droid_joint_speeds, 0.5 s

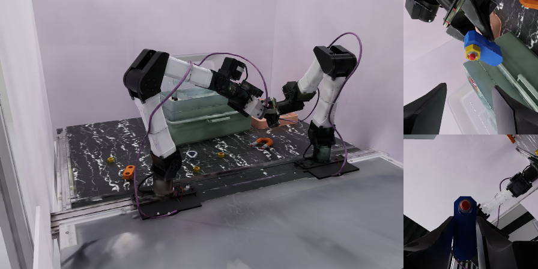R joints -8 79 29 -3 -75 83, 241 -162 154, 28 93 -22, -73 5 -68, 26. L joints -72 74 53 -7 -2 102, 166 -79 230, 30 -82 -48, 6 52 -85, 54. Camera -919 553 583, 86 -35 -37, -38 -93 0

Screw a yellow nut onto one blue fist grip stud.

[0.09, -0.17, 0.23, -0.82, 0.10, 0.30, 1.00, 0.00, -0.01, 0.00, 0.01, 0.01, -0.01, 0.40]
